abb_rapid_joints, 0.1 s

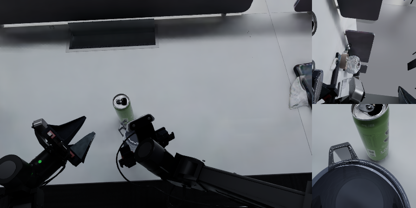R joints 64 96 64 -9 21 30, 277 81 143, 62 46 -63, 44 -88 -20, 73. L joints 8 43 29 8 54 -89, 276 200 263, 71 -70 -9, 13 1 99, 87. Camera 67 21 864, 40 -1 -91, -6 -100 -2
T_ROB_R: MoveAbsJ [63.6,95.7,64.5,-8.9,21.0,30.1], vmax, fine, tool0;
T_ROB_R: g_MoveTo 73.5;
T_ROB_L: MoveAbsJ [8.1,42.8,29.3,7.7,53.9,-88.5], vmax, fine, tool0;
T_ROB_L: g_MoveTo 87.4;

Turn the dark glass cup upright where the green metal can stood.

T_ROB_R: MoveAbsJ [60.9,93.0,66.1,-8.7,16.9,31.0], vmax, fine, tool0;
T_ROB_R: g_MoveTo 33.0;
T_ROB_L: g_MoveTo 87.8;
